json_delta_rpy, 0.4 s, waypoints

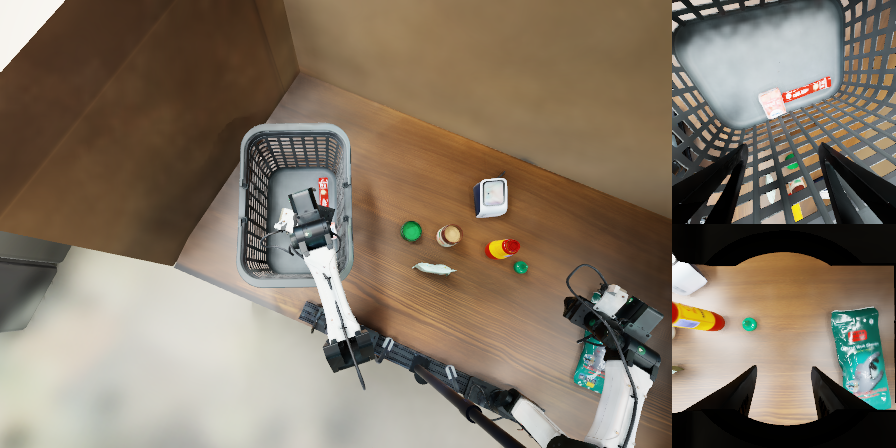R 329 -297 190, 41 -2 -91, -6 -100 0, 62. L 237 439 221, 25 9 -96, 95 15 26, 73. Camera 92 328 1199, 17 7 -98, 41 -91 0

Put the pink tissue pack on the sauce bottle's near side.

{"right": {"position": {"x": -0.1, "y": -0.2, "z": -0.1}, "rotation": {"roll": -0.1, "pitch": 0.1, "yaw": 0.0}}, "left": {"position": {"x": 2.0, "y": -2.1, "z": -59.5}, "rotation": {"roll": -3.6, "pitch": 5.5, "yaw": 11.2}}}
